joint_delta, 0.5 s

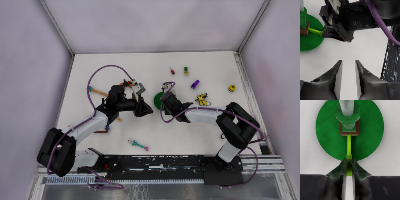R joints 46 97 49 0 22 23, 306 -55 45, 69 19 -70, 26 -97 -1, 9. L joints -29 75 37 10 44 -5, 239 39 159, 22 -92 -33, -84 -35 41, 21. Camera -150 17 968, 48 2 -88, -1 -100 -3

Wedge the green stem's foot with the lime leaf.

R485519526505490488491 L500500500500500500499
